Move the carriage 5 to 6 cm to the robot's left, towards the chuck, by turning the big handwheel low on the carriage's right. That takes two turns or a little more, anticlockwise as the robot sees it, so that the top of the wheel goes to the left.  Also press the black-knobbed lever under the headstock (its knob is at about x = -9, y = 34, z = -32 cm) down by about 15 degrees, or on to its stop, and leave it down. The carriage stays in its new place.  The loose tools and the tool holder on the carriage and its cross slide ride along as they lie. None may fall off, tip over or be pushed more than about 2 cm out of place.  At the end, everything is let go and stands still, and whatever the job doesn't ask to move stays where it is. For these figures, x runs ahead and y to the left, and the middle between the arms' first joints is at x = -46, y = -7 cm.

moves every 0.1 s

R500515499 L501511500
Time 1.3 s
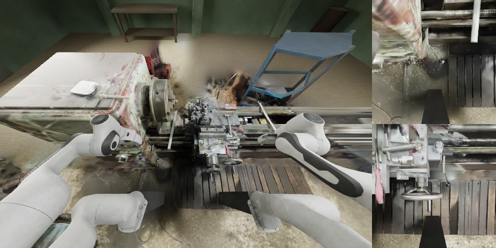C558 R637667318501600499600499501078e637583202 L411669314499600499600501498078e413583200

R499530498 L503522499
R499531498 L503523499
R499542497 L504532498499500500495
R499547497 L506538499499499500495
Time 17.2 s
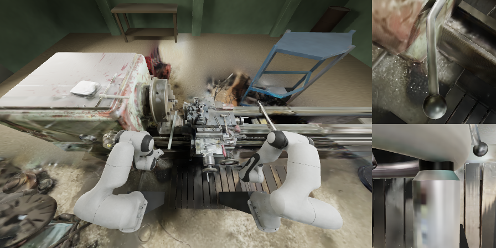C558 R635794300485599497599515500009e654649315 L422801326494600507582501557007e428650313

R457437496
R447442496e442438494
R447444496e442440495
R449452496498497500500
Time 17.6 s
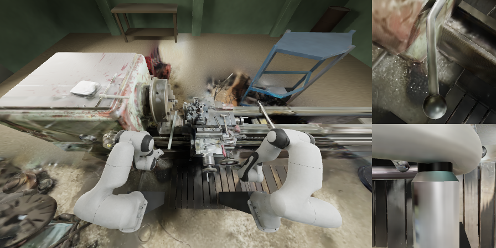C558 R630787300488599497599512500009e649641315 L422801326494600507582501557007e428650313

R448462496
R442476496e453474495
R429478495
R422481495498498503500
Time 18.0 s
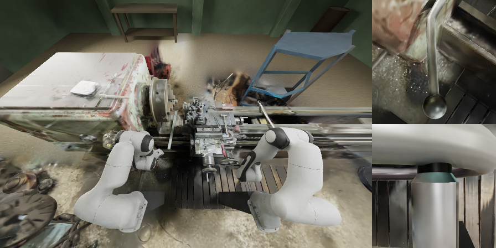C558 R626783300490600497600510498009e642636314 L422801326494600507582501557007e428650313

R429486495498498504500e446485495
R418492495498497505500e437491495
R417494495498497505500e437494496
R417493495498497505500e436493496
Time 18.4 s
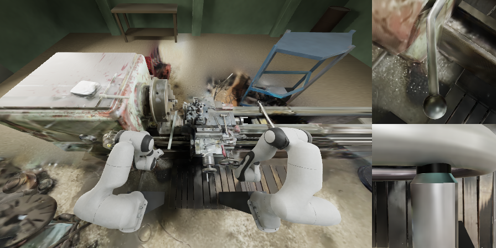C558 R625782300492600498600508498009e640636314 L422801326494600507582501557007e428650313

R419493495498497506500e441493495
R420492495498497506500e442491495
R419492495498498506500e442491495
R420491495498498505500e441490495
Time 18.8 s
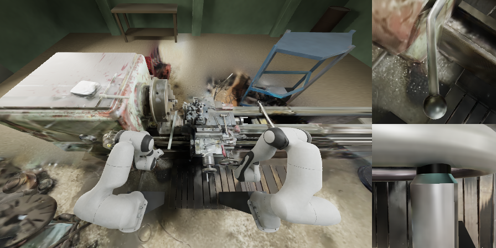C558 R624781300492600498600508498009e639635314 L422801326494600507582501557007e428650313

R424490495498497506500e447489494
R426489495498497506500e451488493
R430489495498497507500e457487493
R418493495498498506500
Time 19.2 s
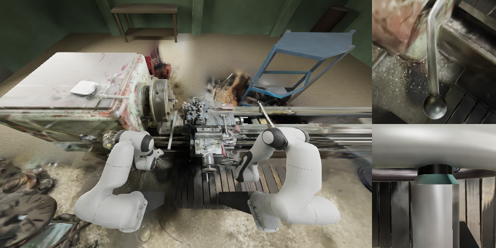C558 R619780300491600498600509499009e635633314 L422801326494600507582501557007e428650313

R427495495497497506500
R424501495497498505500e447499494
R425501495497498505500e447499494
R427511495497498504500
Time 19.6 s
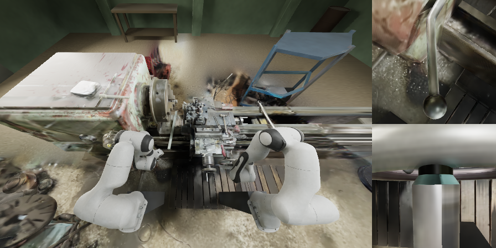C558 R608779300489599498599511500009e628633313 L422801326494600507582501557007e428650313

R436524495497499503500
R443531495498500502500
R449539495498500503500
R454545495498501502500
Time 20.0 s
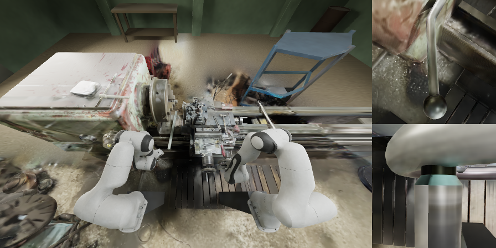C558 R597784300488599497599512502009e618638312 L422801326494600507582501557007e428650313

R460550494498502502500
R469555494
R477560494
R484558494
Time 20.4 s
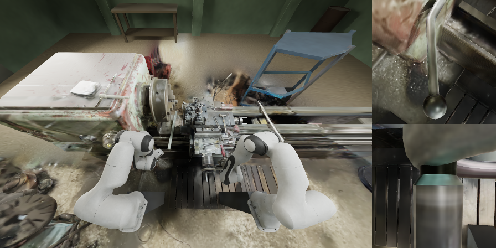C558 R590795300486599497599514502009e613649313 L422801326494600507582501557007e428650313

R495558494
R504557494
R510554494e495552497
R521555494e503552497
